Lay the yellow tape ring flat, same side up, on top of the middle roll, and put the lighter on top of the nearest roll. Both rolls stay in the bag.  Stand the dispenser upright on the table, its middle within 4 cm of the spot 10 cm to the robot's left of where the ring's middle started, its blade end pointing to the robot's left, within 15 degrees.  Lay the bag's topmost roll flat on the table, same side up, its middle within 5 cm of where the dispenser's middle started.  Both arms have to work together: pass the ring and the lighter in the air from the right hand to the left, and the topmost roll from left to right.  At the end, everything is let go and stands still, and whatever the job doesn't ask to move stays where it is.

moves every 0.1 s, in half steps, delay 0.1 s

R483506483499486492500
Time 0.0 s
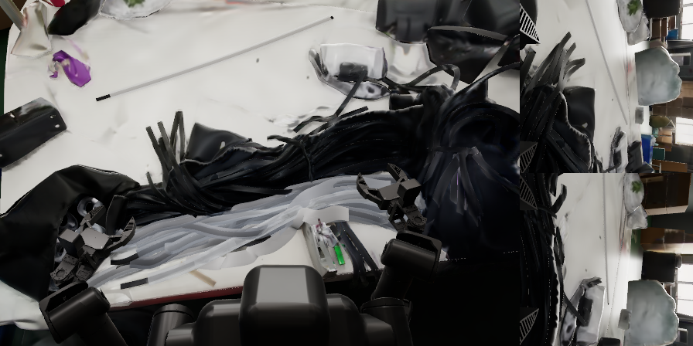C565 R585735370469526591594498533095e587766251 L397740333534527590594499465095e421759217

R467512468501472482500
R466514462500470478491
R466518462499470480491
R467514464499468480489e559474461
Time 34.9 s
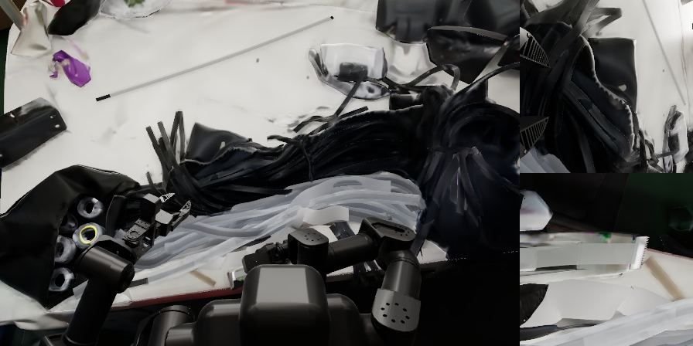C565 R498793296464593490470499595055e592736304 L436760347537557574589501455051e390733225

R468474507509524495490e429430571 L528502505498516500500
R465472504509526497490e436446554 L527500507500516500495
R463474502506526499490e446458542 L532502503500518500495
R465480502504522501490e458464532 L530502505500518500500
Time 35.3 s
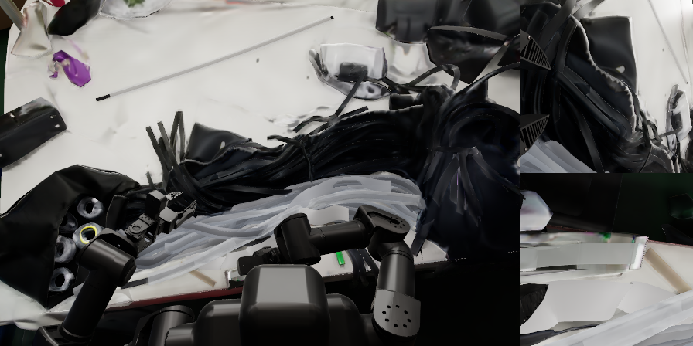C565 R494794295466594497481497598055e585731310 L443761348547557567582501442046e387729229

R473488506504518501490e474470524 L526500504500514500500
R482496511504510501490 L517500505500510500500
R491502507 L510498502500506498500
R490500500e504474513
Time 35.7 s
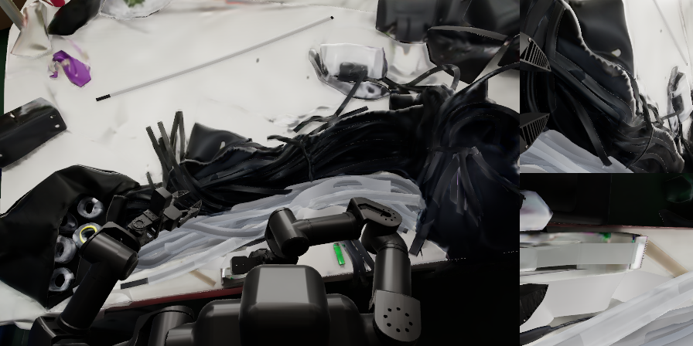C565 R492795296467595500488496599055e582727313 L446761349551557564578500438046e385727232

R492500501e505464517
R497496508
R495496507
R493498507e502474511
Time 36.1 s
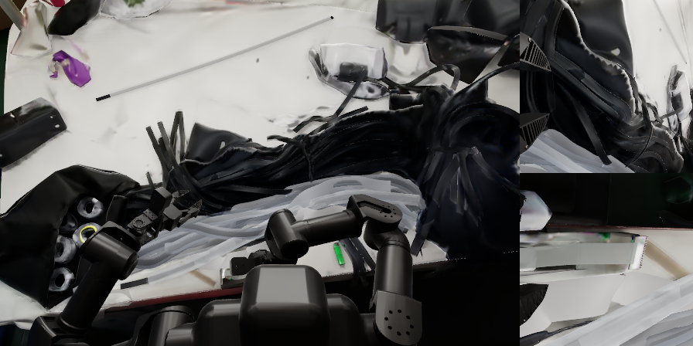C565 R492796295467594499487496599055e582723315 L446761349551557564578500437046e385727232

R495498507e502468512
R495500507
R495500507
R495500507
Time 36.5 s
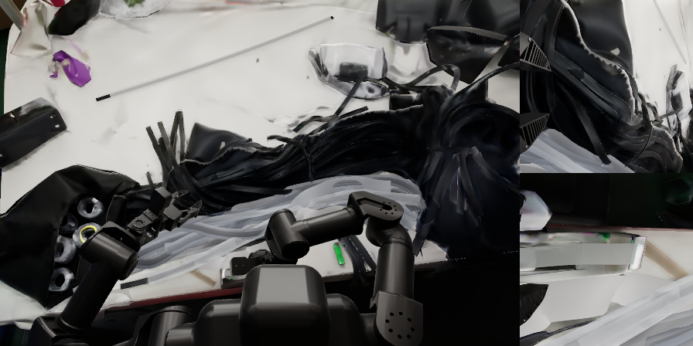C565 R492796295467594499487496599055e582720316 L446761348551557564578500437046e385727232

R495500507
R495500507
R495500507
R495500507
R495500507
R495500507
R495500507
R495500507
R495500507
R495500507
R495500507
R495500507502502502533
R495500507502502502533
R497498506502500502529
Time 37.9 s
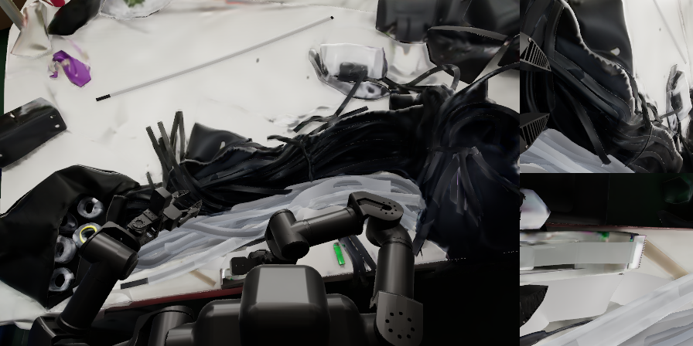C565 R491796296466594500488496599073e582720316 L446761348551557564578500437046e385727232

R498496500502500500513
R498496500
hold
hold
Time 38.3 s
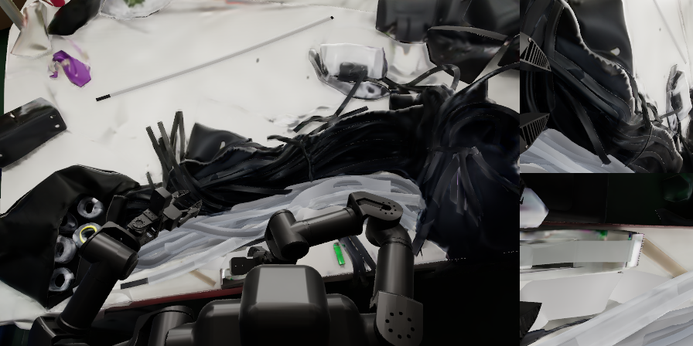C565 R491796296466594500488495599087e583720316 L446761348551557564578500437046e385727232

hold
R510454502496498510500
R518410501493498519500
R529396509494492523500
